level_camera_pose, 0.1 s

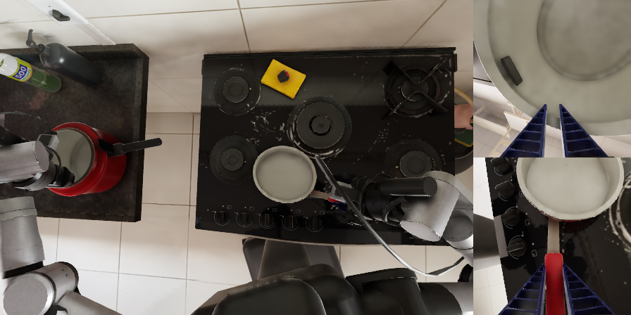R 158 840 -59, -50 86 -3, 25 18 95, 25. L -634 748 -15, -35 93 -11, 94 34 -5, 20. Camera 896, -15 99 7, 99 15 0
R539710235450586497525518595025 L342687246465593489594534495020

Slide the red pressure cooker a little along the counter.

R538707235454589494526519595000 L342687245466593487594534496020
